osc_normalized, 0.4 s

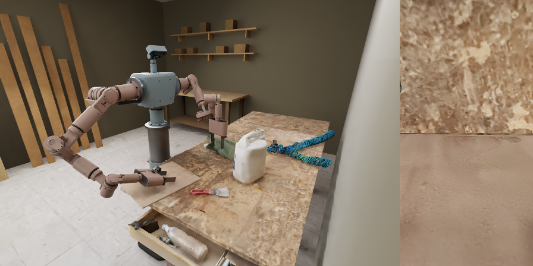R 350 -276 28, 22 91 -35, 97 -23 1, 82. L 437 132 98, 1 -1 -100, 97 -25 1, 82. Camera 1063 -1011 662, -53 78 -34, 83 56 0

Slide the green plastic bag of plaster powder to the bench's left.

[-0.174, -0.296, 0.052, 0.006, 0.008, 0.017, -0.99, 0.027, 0.024, -0.383, -0.004, -0.002, 0.013, -0.99]
